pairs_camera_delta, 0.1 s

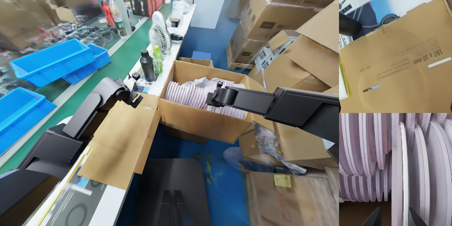R 271 -66 619, 10 10 99, 96 24 -12, 24. L -200 -95 507, 2 -5 100, 79 61 2, 99. Base. Camera 543, 0 -50 -87

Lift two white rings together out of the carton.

R: position x=+1 y=-1 z=+3 rotation rx=+0.3 ry=+0.2 rz=+0.1 grip=-1 | L: position x=+0 y=+0 z=+0 rotation rx=-0.1 ry=+0.0 rz=+0.0 | base forward=+0 left=+0 turn_left=+0.0
